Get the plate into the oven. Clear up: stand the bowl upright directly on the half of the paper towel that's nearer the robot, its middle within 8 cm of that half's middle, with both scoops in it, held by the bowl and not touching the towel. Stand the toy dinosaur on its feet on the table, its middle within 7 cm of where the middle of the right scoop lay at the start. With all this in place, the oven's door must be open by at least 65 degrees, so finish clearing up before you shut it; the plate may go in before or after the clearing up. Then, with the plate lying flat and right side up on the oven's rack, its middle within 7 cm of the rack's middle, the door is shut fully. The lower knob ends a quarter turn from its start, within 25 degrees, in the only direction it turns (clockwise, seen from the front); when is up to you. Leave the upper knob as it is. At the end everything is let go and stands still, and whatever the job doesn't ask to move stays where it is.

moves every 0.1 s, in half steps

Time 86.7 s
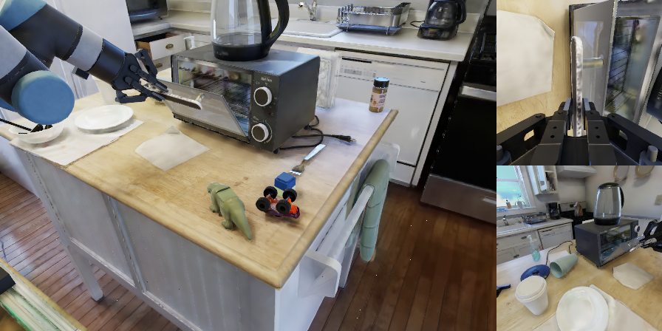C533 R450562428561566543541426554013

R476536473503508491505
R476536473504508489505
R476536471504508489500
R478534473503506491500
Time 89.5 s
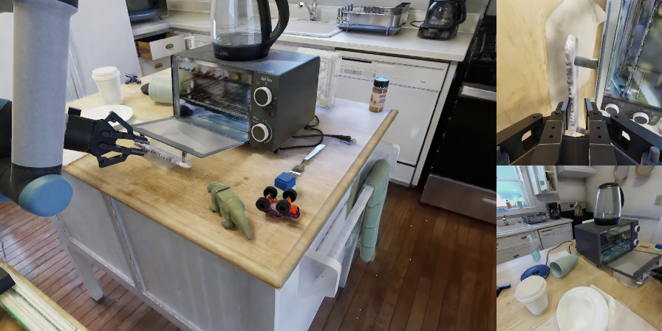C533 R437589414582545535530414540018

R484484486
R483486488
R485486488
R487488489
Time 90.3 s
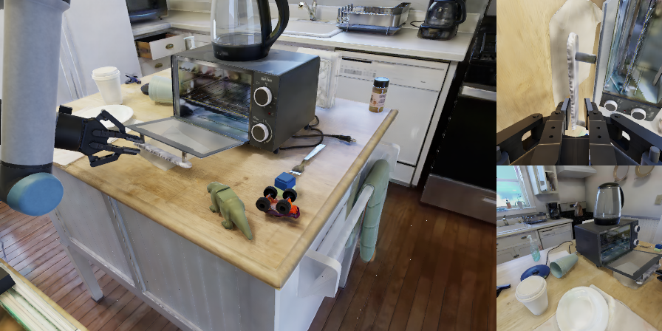C533 R434587411582545535531414540018

R492490493
R492492493
R491492495
R493492495
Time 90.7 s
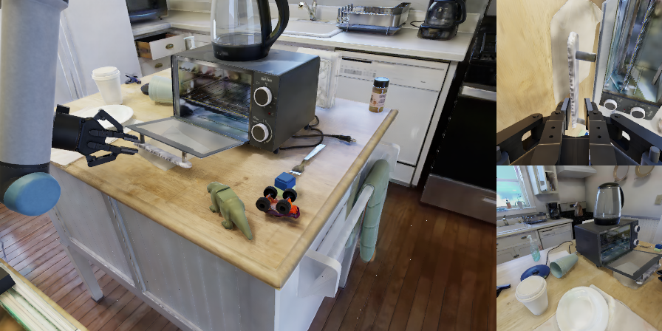C533 R433586410582545535531414540018

R493492495
R493492495
R493492495
R493490495
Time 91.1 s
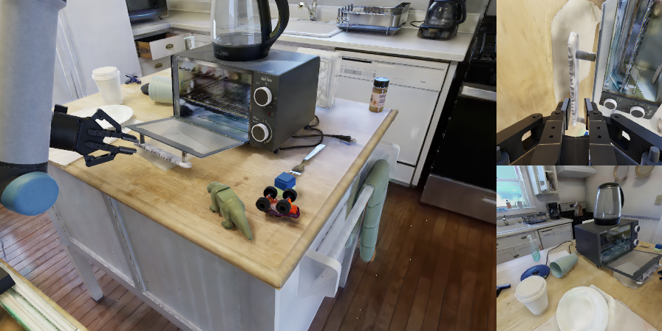C533 R433586410582545535530414540018

R493490495
R494490494
R493492495
R495494496
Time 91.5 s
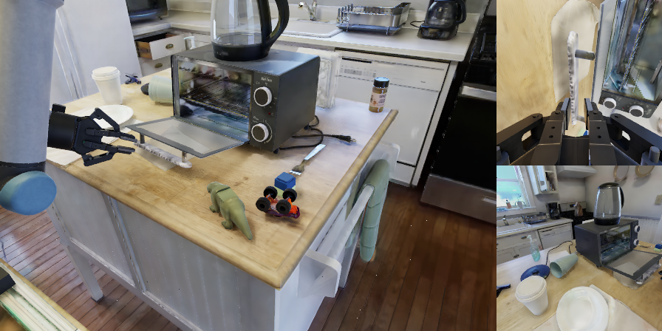C533 R432585409582545535530414540018

R497496497
R498496499
R498496499
hold
hold
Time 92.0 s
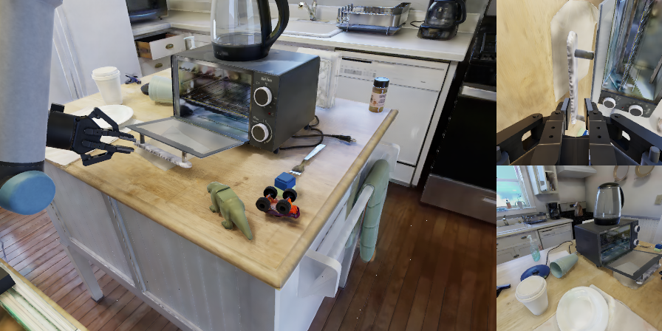C533 R432584409582545535530413540018

hold
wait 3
R485508524499490504500
R440522581500468513500
R372538648500438523500
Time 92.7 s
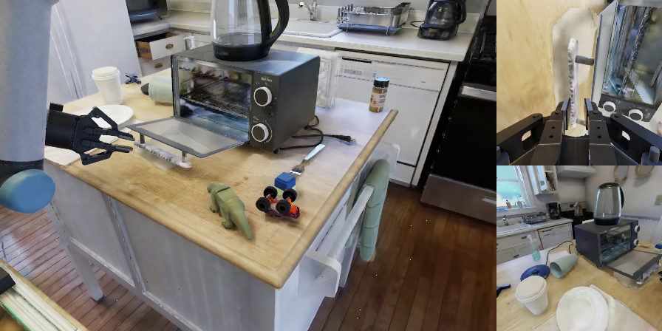C533 R429585413580547539530414541018

R302548698502412532500
R325540670501424528500
R300534661500422530500
R325524626500436525500
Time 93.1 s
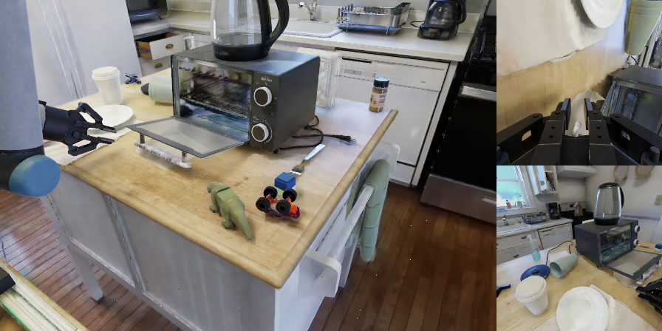C533 R408591434557555561526417550018

R368516588500454519500
R413508555501470511500
R452504530500484506500
R476502515499492502500
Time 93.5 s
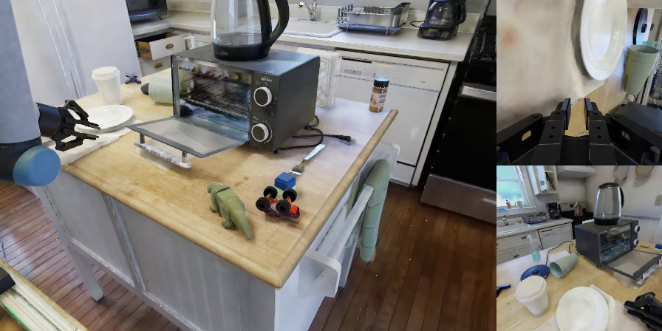C533 R396592442543558569523419554018

R489500509
R496500505
hold
hold
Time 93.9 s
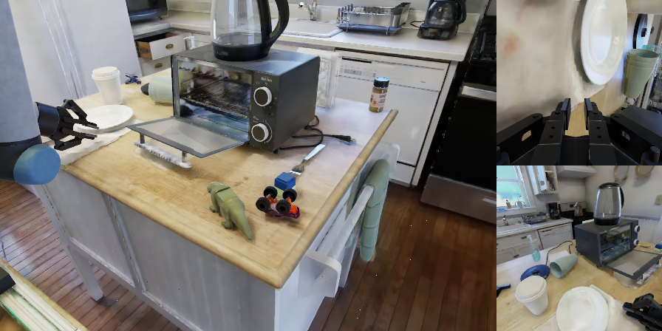C533 R394592443542559569522419555018

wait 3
R472498520501488504500
R416496553499468515500
R385492570500456519500
R396492561500462517500
R424494541500472513500
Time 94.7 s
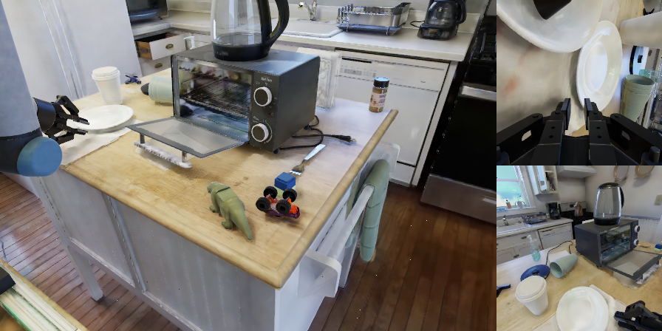C533 R384592449529561574519421558018

R456496523499484508500
R477498511499492504500
R488500504
R493500502
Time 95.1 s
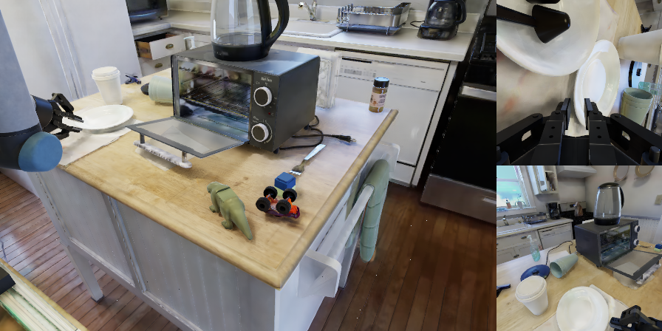C533 R380591451523561575518421559018

hold
hold
hold
hold
hold
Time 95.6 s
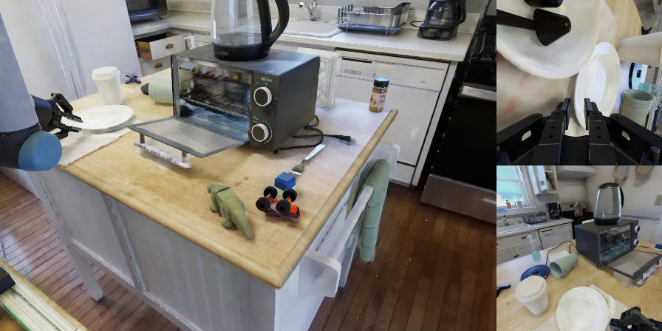C533 R380591452523562575518421559018

R507504511500500500512
R509508522502500501512
R512512532500500500512
R512516538500500500512
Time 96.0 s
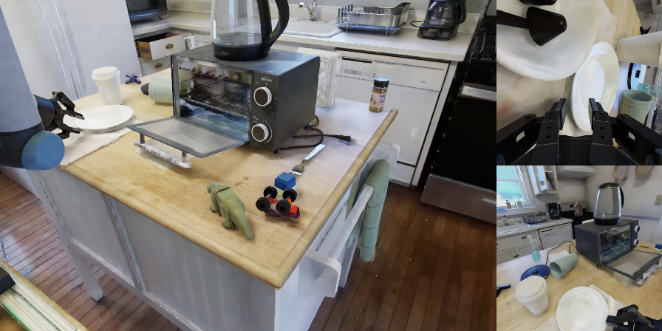C533 R380591454523561576518421559029

R513518541
R515520543
R515522543
R513520536
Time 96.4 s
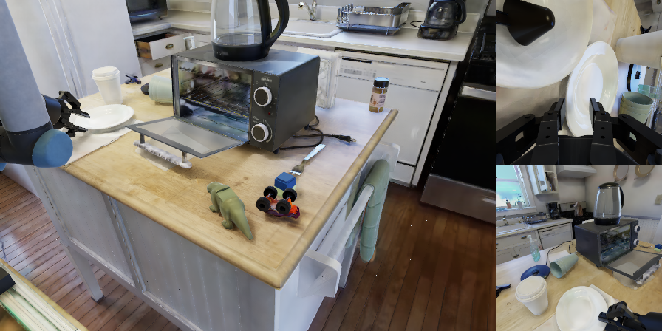C533 R382593459523561576517421558030

R510516525
R507512515
R506510508
R505508504
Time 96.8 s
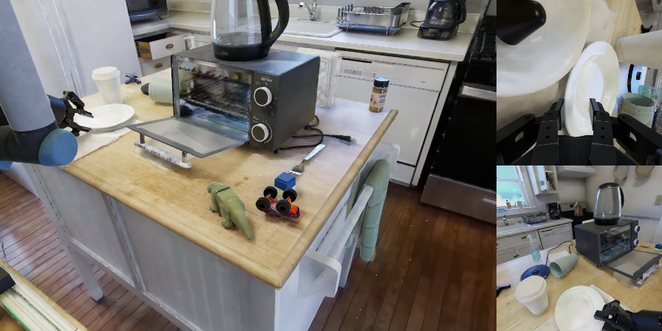C533 R382594461523561576517421559030

R504506501
R503504499
R501502498500500500470
R501500498500500500470
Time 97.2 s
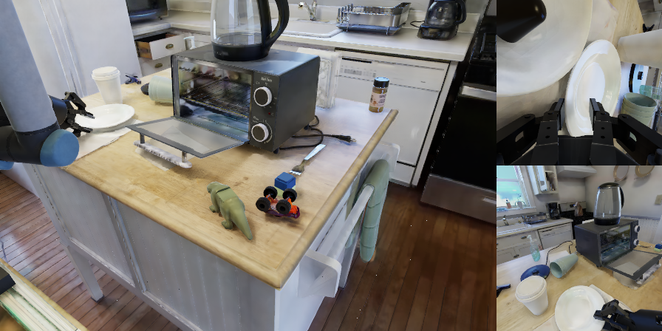C533 R383595462523561575518421559030

R499500497500500500470
R499498497
R499498497500500500483
R498498499500500500493
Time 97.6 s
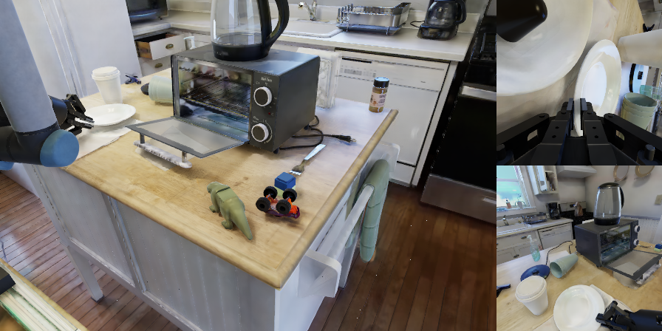C533 R383595462523561575518421559007

R500498500500500500493
R500498500500500500493
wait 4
R498488499504500499493
R499476497509500499493
R499464497511500498493
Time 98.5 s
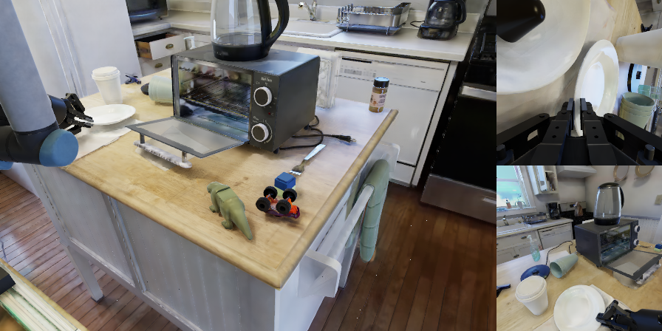C533 R383594461523560576517420558006

R499456496514500496493
R498452495517500495494
R498450495517500495494
R498450495517500495495
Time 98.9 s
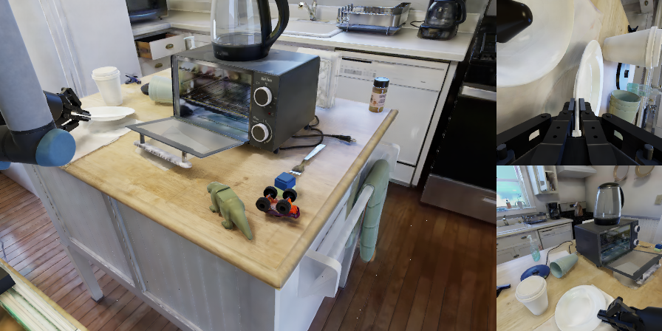C533 R383589461524556579516417554004

R498448495517500495496
R497458497514500496497
R499468497510500497497
R498478499507500498497
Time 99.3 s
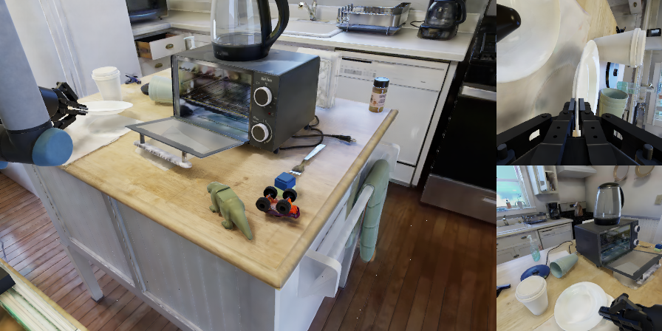C533 R383584460525551582515414549003

R498486499
R497492501
R499494502
R499496502
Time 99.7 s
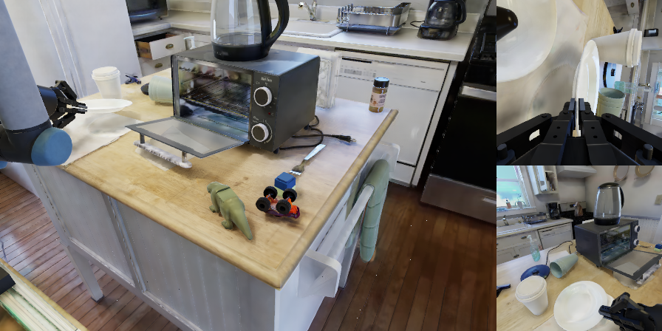C533 R383583460525550583515413548003

hold
hold
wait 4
R541494480501514498497
R635470422506546496497
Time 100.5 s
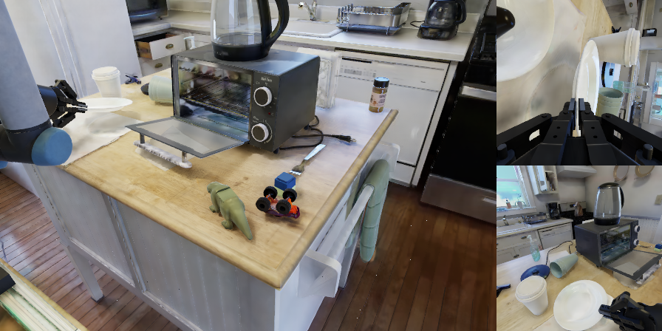C533 R384582460527549583515413547003

R744438333511588491497
R726440341511582491497
R675450368509566493497
R694432311512584489497
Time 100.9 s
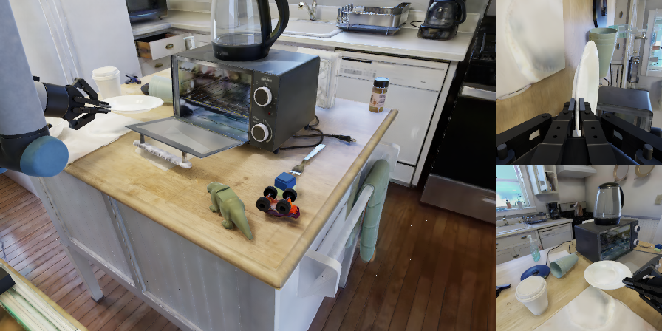C533 R409576443553544573525410537003

R643448349509564493497
R666430291512584489497
R621444333509564493497
R605446337509560493497
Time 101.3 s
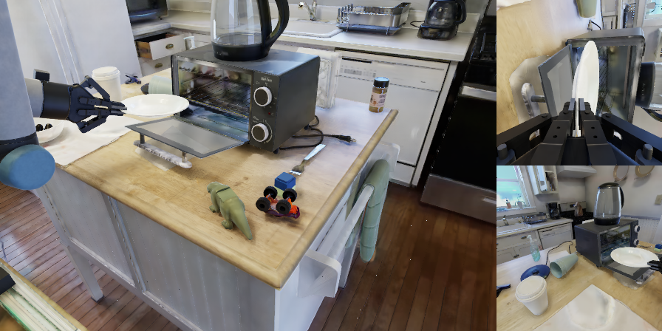C533 R427569422574539555531408524003

R567462386506542494497
R541474425503528497497
R521486457503516499497
R510492476501508498497
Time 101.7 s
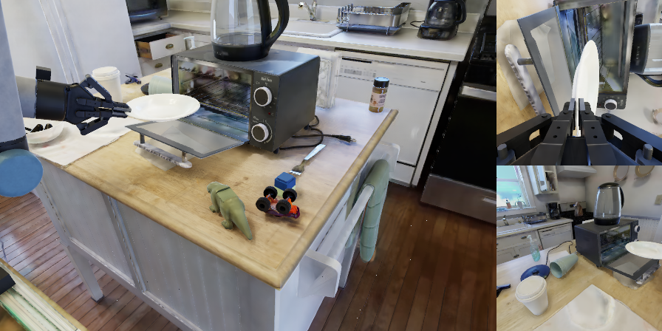C533 R433565412581537545532407518003

R506496487
R503498492
R502500494
hold
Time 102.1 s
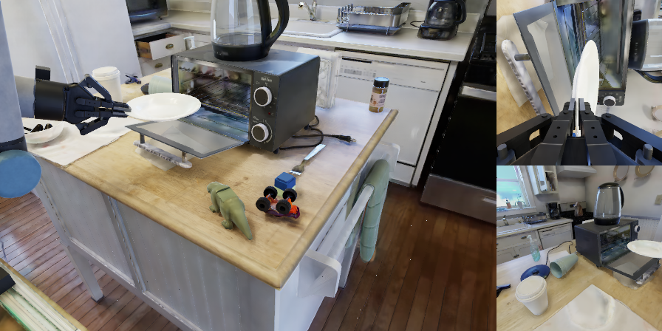C533 R434564411582536544532407517003

hold
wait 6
R507502515
R532510549502496501497
R564518596503492499497
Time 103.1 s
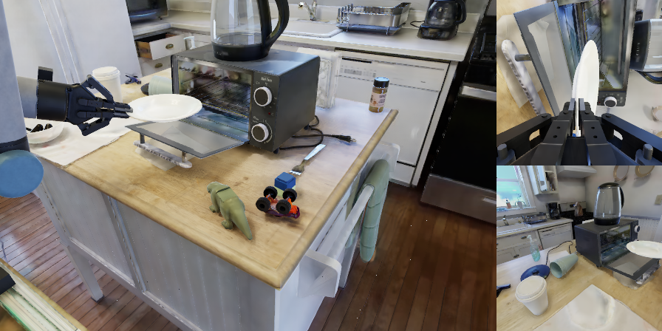C533 R435565413582536545532407518003

R604522646503486499497
R640522684503482497497
R667514704504478495497
R635508659503482497497
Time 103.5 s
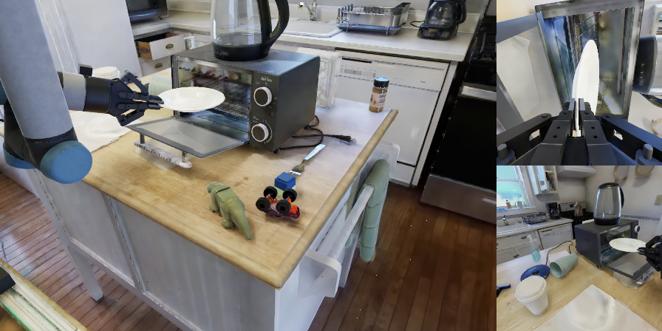C533 R449568432579535551530406519003

R638498652504484495497
R627490629502486494497
R608488605501488496497
R578490574501492496497
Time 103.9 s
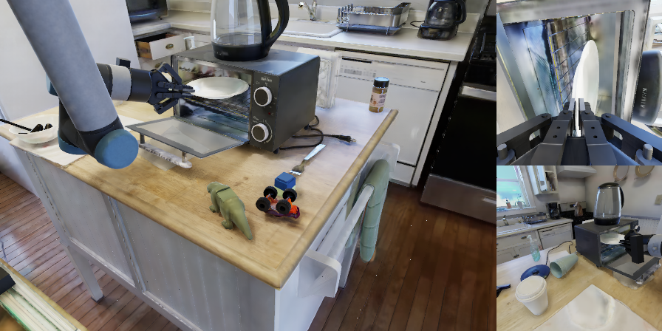C533 R464568449576533556527406519003

R548492544
R528496524
R513498511
R507498505
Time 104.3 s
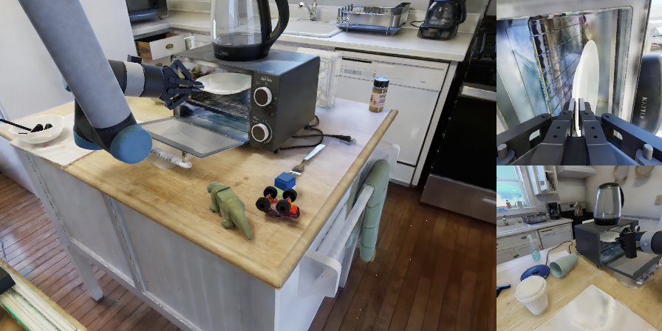C533 R468567453575532557526405520003

R506498502
R504500501
hold
hold
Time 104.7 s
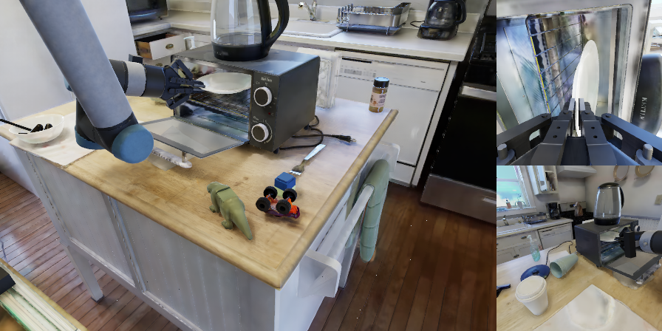C533 R469567453575532557526405519003

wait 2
R506506508
R512512515499500502497
R517516523497498503497
R522520529
R523522531
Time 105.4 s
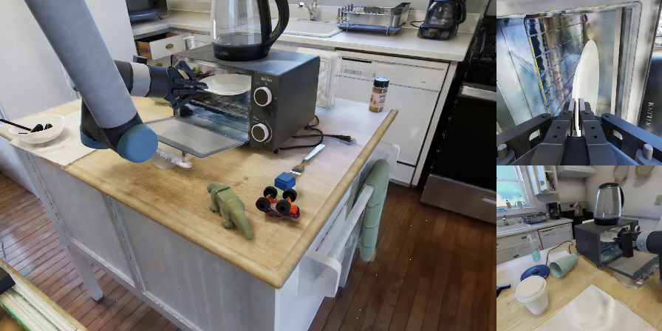C533 R471569455575533557526406520003

R524524534497498503497
R524524534496498505497
R519520526
R512514519
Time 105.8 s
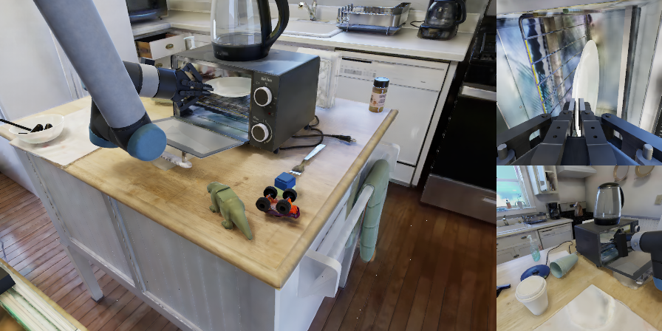C533 R474572459574535557528406522003

R507508511499500502518
R502504505500500500518
R501502503500500500518
R499500502500500500518
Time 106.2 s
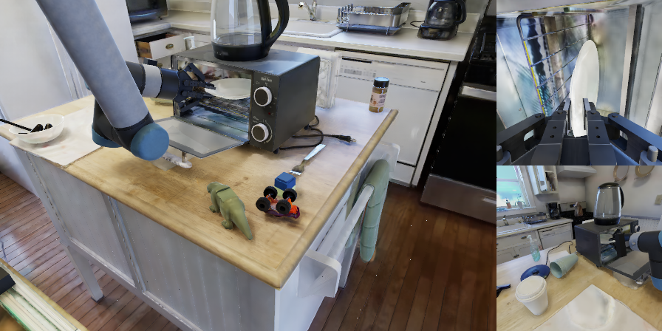C533 R475572460574536557528407522017

R499500502502500501507
hold
hold
hold
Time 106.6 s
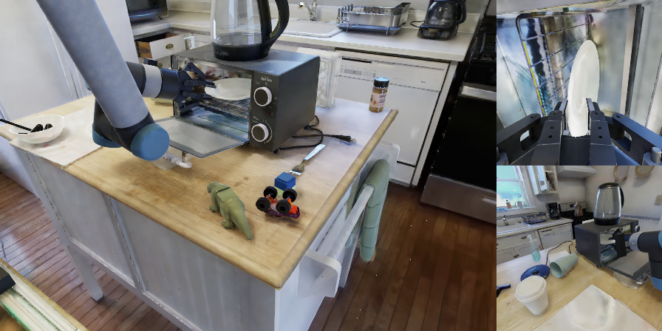C533 R475572460574536557528407522021

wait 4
R490500492
R484500486
R477500481
R474498478
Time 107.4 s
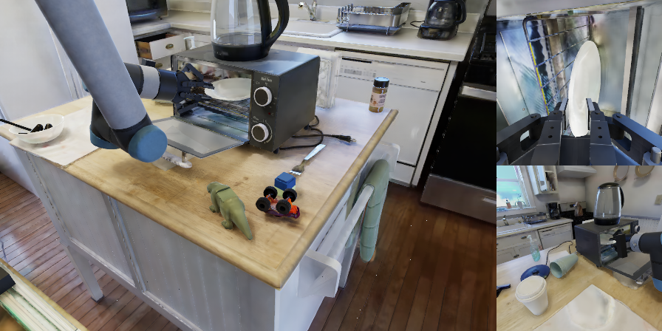C533 R473573459573536558529407522021

R472496478
R474496478
R477496481
R475488481
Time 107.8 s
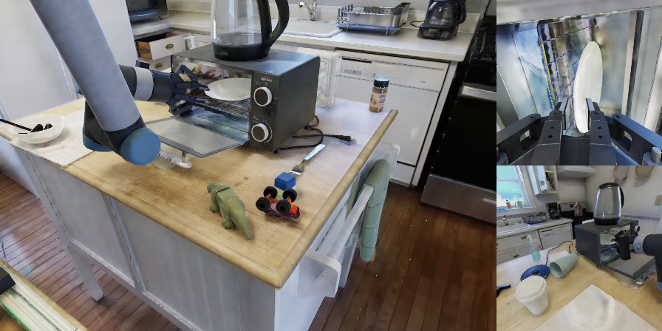C533 R470573456573536558529407522021

R473480480
R472474478
R471468475
R472470478
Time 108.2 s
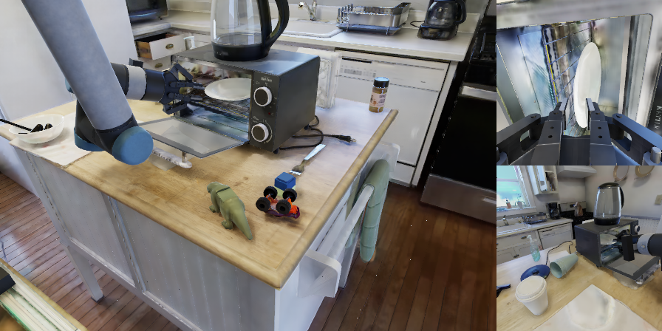C533 R467571454573536558529407522021

R479476482
R487482489
R492488493
R495492496
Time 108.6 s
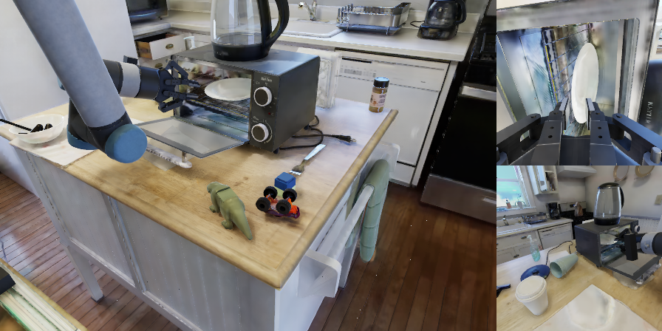C533 R465569453573536558529407522021

R497494497
R499496497
R499496497
hold
hold
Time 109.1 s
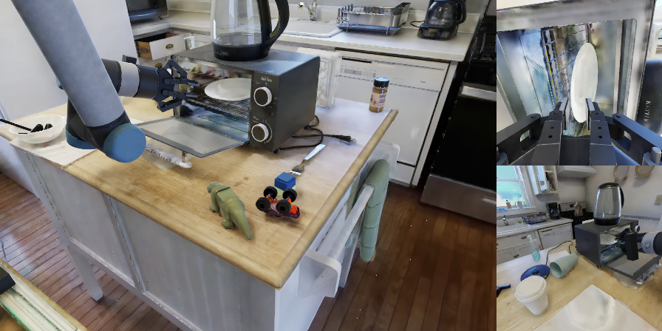C533 R465568452574536558528407522021

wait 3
R490504486496500501500
R462512445486500504500
R420524388471498509500
R377536330459496513500
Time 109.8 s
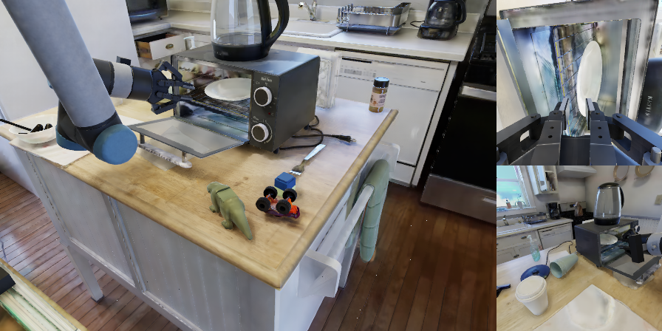C533 R460569446573540556530408526021

R346544292451496519500
R373536329459496515500
R372534333461496514500
R397526365470496513500
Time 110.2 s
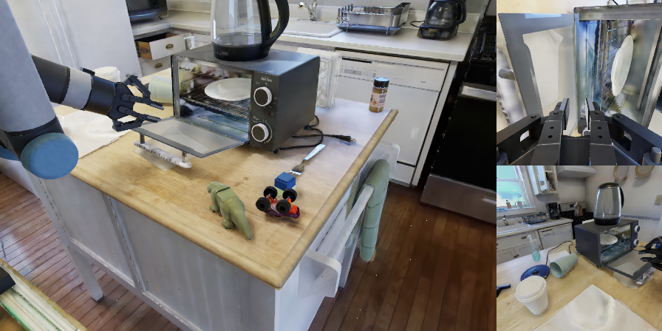C533 R444574425569554549535417543021

R428520403478498507500
R454512437487498506500
R476508466492500504500
R489504483
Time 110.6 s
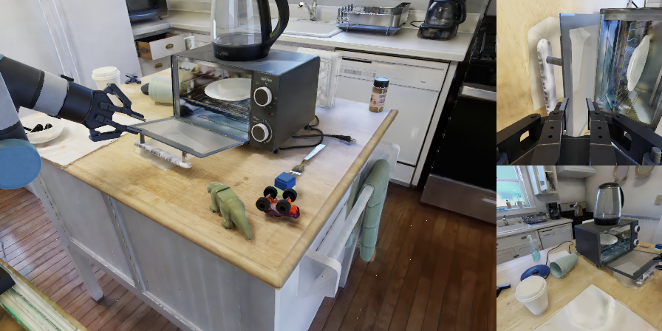C533 R437575416567559546537421548021

R496504492
R499502496
hold
hold
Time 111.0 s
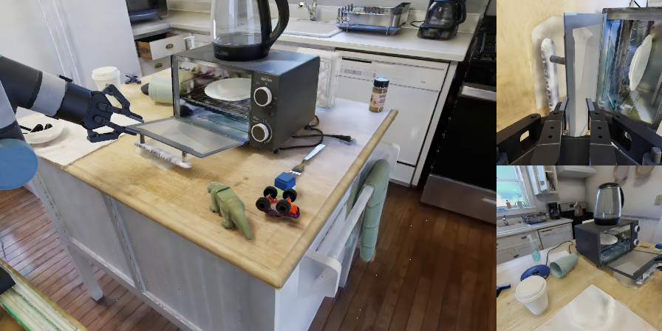C533 R436576415567559545537421549021

hold
hold
hold
R503512503500500500539
R502524505501500498539
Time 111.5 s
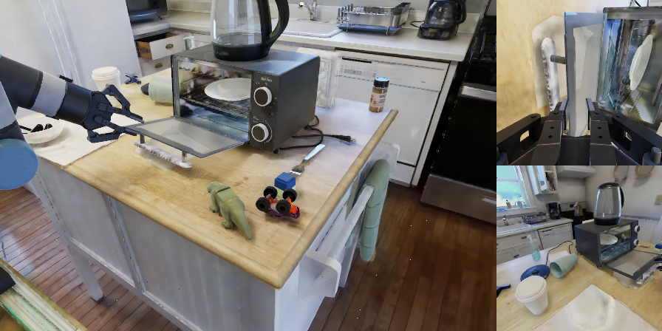C533 R436576415567560545537421549021

R504536506501500498539
R504542508500500500539
R504546508500500500526
R504548508500500500512
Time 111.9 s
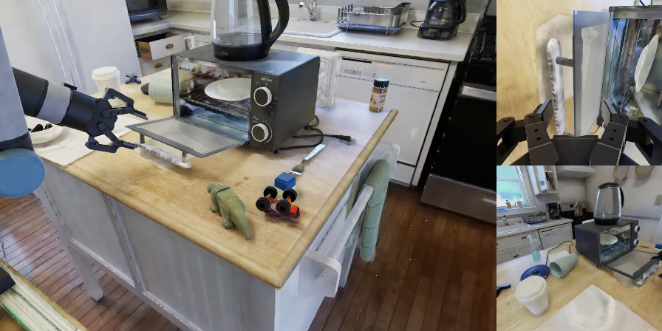C533 R437580415567559545537421549060

R504550508
R503550510
R502542507
R509536511
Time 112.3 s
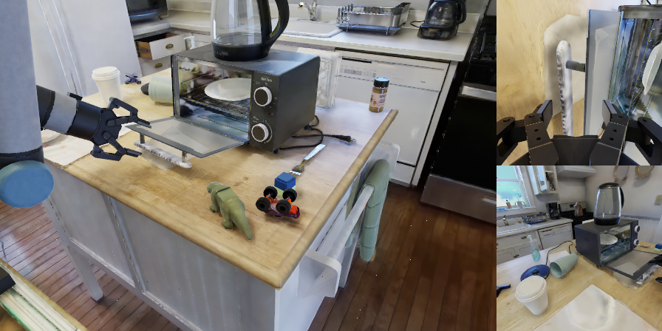C533 R438586416567559545537421549060

R516530516
R524528521
R529526525
R533526526
